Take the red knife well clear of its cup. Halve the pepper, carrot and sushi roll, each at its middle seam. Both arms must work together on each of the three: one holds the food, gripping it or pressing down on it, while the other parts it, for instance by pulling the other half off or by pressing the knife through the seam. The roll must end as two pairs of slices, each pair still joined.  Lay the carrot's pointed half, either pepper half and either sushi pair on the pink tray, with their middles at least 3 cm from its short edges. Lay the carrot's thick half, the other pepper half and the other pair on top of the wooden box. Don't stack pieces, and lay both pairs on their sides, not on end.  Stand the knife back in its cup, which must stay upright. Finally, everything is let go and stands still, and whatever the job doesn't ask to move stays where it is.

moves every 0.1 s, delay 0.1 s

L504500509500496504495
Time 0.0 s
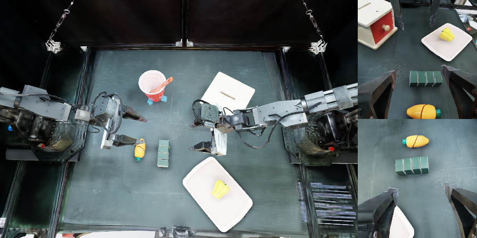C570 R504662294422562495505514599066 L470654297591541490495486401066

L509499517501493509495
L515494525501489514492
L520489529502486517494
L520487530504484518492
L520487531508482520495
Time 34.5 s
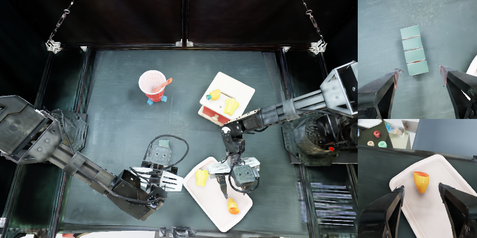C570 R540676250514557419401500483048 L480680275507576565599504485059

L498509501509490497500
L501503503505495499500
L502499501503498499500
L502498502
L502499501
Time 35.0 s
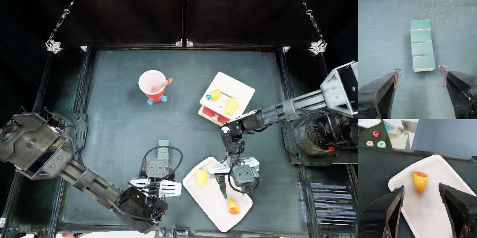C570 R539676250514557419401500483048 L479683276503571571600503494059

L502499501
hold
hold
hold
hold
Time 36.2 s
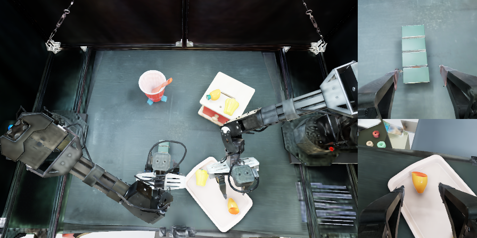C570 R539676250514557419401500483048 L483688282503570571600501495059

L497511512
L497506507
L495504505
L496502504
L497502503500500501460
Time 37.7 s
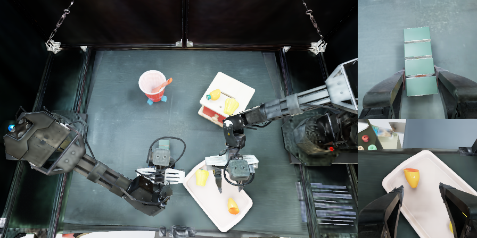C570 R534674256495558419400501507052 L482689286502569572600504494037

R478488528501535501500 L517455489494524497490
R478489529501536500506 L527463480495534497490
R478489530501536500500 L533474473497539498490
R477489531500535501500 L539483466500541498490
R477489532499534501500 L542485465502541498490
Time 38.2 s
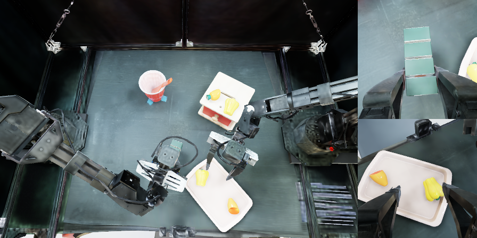C570 R523668269453558434418499558059 L493678279532573560586503449037

R480491529498527501500 L538486467502533497490
R483492525499520500500 L533484471501525495490
R490496516499511500500 L522485479500514495490
R496498508500505500500 L514487485500507496490
R499500503 L507490490499503497490
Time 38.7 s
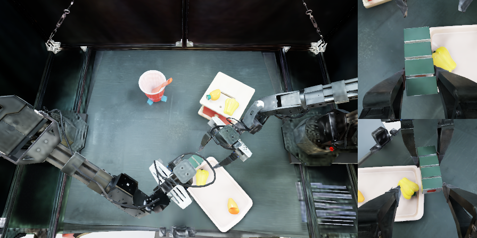C570 R517665278436557448437500578059 L503676271551571548566504425037

L506492491499502498490
L506492491499502498490
L505493491499502498490
L503495493
L502497495
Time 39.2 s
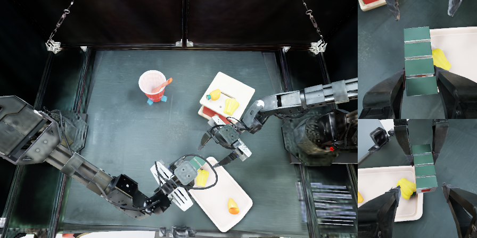C570 R517665278436557449438500578059 L504674269552571547565503424037

L501498498
hold
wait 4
R494510498500498500500
R488518496500496500500
R483521491500496500500
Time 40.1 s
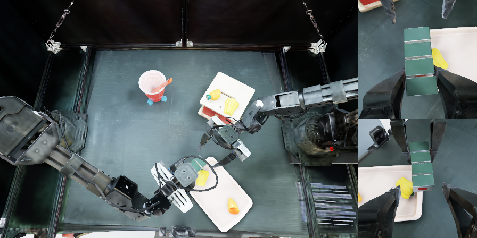C570 R516668278437558448436500577059 L505674269553571547564503423037

R480517487
R482514485
R485511483
R490505488
R494501493
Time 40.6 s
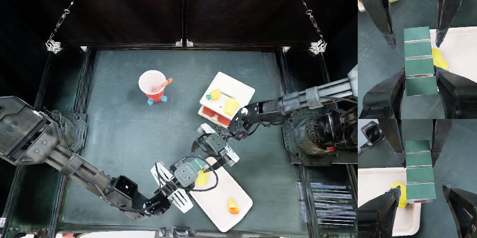C570 R509674274438558447436500576059 L505674269553571547564503423037

R497499496
R497499496
R497499495500499501460
R497499496500499500460
R498499496499499500460
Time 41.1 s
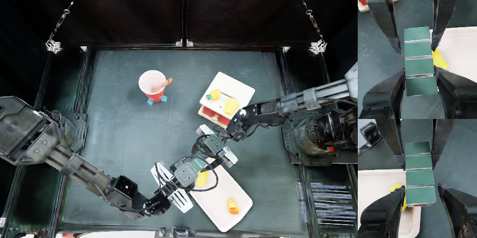C570 R509675274438558447435500576037 L504674268553571547564503423037

R498499499500499500464
R498498499499500501464
R499499500499500500464 L501499501
R506497507 L497499496
R515496515 L492500494
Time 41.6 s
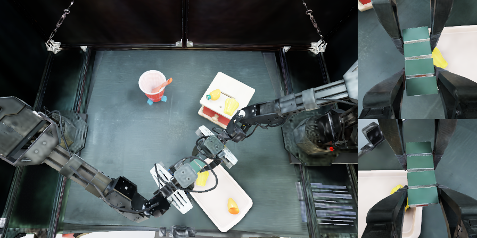C570 R509675273438557446434500575037 L504674268553571547564503423037

R525483529500500504490 L490499488500506502490
R532471540499500507490 L487501482499512504490
R537462548501502510490 L502501480497519505490
R539459551503503511490 L517502481496522505490
R541461554506504511490 L534503487495523503490
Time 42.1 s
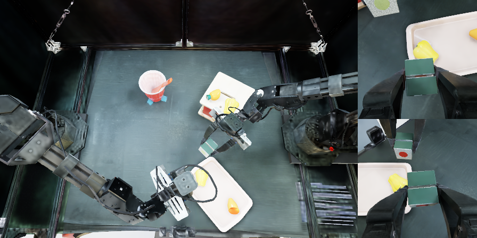C570 R520660290430549448436491577037 L505674261558574534545505411037

R541465556507505509490 L546502491495521500490
R542474558507506505490 L552509495496520498490
R543480560508507502490 L553513494498520497490
R544493562505506495490 L549519494499520496490
R543501564502505490490 L545525495500519496490
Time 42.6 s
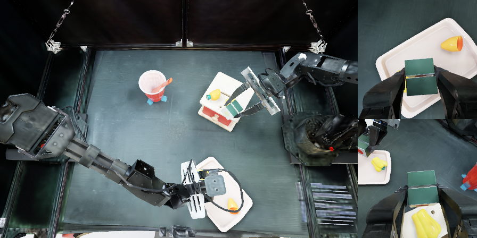C570 R538646316422548460445476580037 L527676258567573510512502401037

R537519558493499484490 L528529496500514498490
R533534549485493480490 L515530497500508499490
R521539528486492485490 L505527496499504500490
R512538512491495491490 L501523496
R505530501496497496490 L500518496
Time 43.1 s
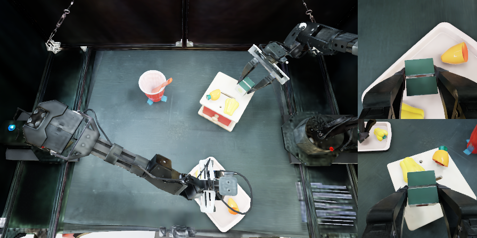C570 R549657335435557450437497578037 L535686257570571501498503400037

R503524500498499498490 L498518497
R502516499 L497514498
R503510496 L497510499
R503506496 L495509498
R503505495 L496508499
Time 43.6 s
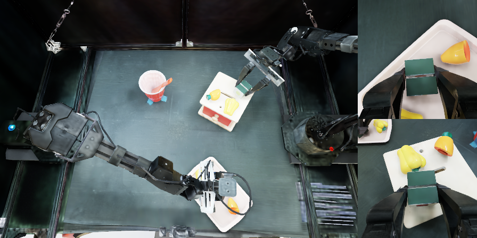C570 R549662336436557449437498577037 L535689257571571500498503400037

R503505496498500499514 L496508499499499502514
R503505496498500499514 L496508499499499502514
R502503497498500499512 L496507499499499502512
R502502498 L497505500
R501502498 L497503500
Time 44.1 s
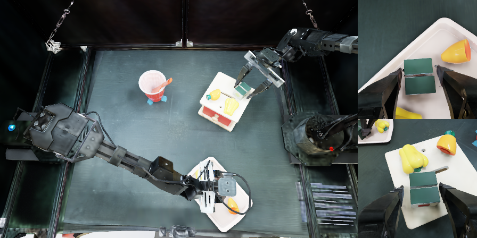C570 R550663335436557448437500577050 L535690257570572500499502400049

L498502500
hold
hold
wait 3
R506489505 L494489500
R512477510 L488477500
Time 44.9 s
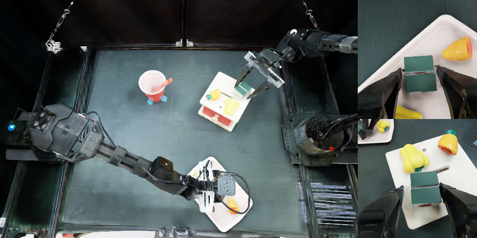C570 R550663334437557447436501577050 L533692258568573501499502400049

R517462517502500501512 L484457499500500499512
R518452520502501501512 L482438497499501497512
R516453518502500501511 L484440495499501497511
R514459515502500500505 L486446497499500498505
R508474509 L491466497
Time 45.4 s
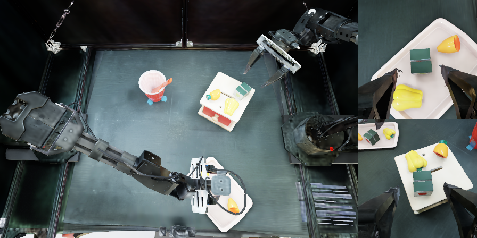C570 R557646340437556446436502577065 L526675258568573502499503400064

R503487505 L496479497
R500494504 L499488498
R500496504 L500489498
R500496504 L501488497
R500496504 L500491498
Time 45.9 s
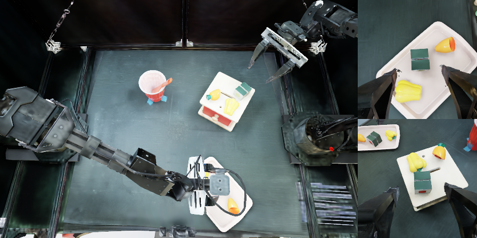C570 R558644341437556447436501577065 L525671258568573502500502400064

R500497502 L500494498
R500498502 L500497499
L500498499
hold
hold
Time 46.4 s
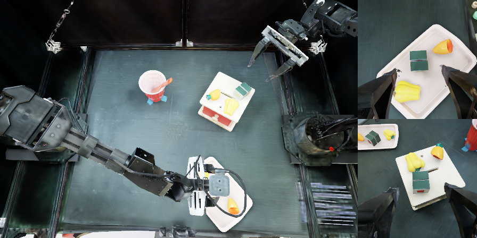C570 R558643342436557448437500577065 L525670257569572501499502400064

hold
hold
hold
hold
hold
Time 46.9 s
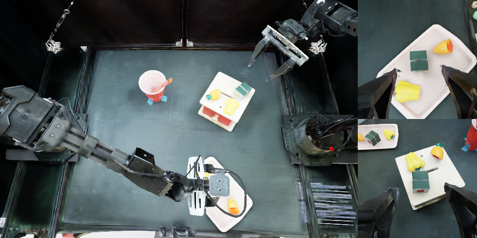C570 R558643342436557448437500577065 L525670257569572501499502400064

hold
hold
hold
hold
hold
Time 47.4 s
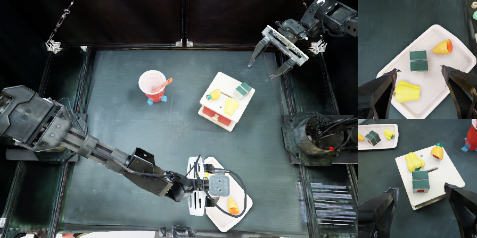C570 R558643342436557448437500577065 L525670257569572501499502400064

hold
hold
hold
